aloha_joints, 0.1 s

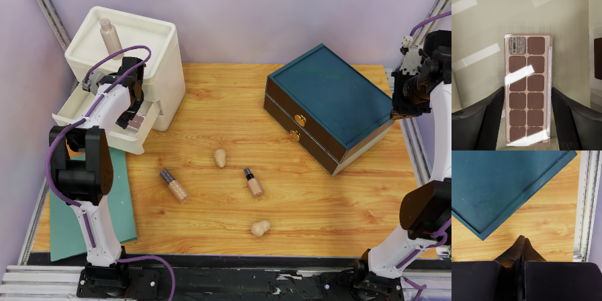R joints -11 97 108 -73 -4 -6, 363 -370 267, 48 -3 -88, -6 -100 0, 0. L joints -3 114 91 -43 -34 -64, 461 347 113, 37 53 -76, 90 -41 14, 53. Camera -155 30 960, 51 1 -86, 2 -100 0
[-0.052, 1.989, 1.589, -0.752, -0.589, -1.125, 0.62, -0.194, 1.697, 1.888, -1.270, -0.068, -0.113, 0.00]

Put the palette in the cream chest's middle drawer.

[-0.056, 1.973, 1.566, -0.762, -0.625, -1.132, 0.54, -0.194, 1.697, 1.888, -1.270, -0.068, -0.113, 0.00]
